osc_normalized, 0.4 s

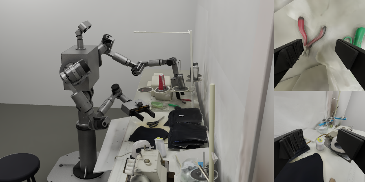R 416 -353 186, 67 -73 -14, -73 -68 3, 72. L 637 352 58, 23 -6 -97, -43 -90 -5, 71. Camera 512 -1836 884, -10 93 -34, 99 10 0

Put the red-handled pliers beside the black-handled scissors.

[0.000, 0.000, 0.000, 0.000, 0.000, 0.000, -0.99, 0.041, -0.043, -0.048, -0.041, -0.061, -0.040, -0.49]
